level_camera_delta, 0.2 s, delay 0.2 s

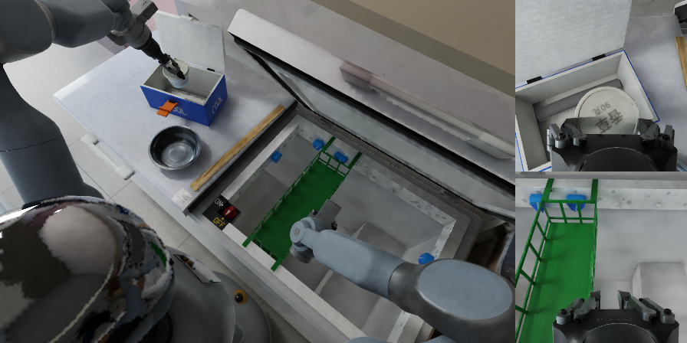R 233 898 311, 35 82 46, 80 0 -60, 24. L -280 667 751, 28 92 28, 71 0 -70, 80. Camera 883, 0 88 48, 100 0 0

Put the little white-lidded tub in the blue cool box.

R491506517500502500501 L462507536500486502493
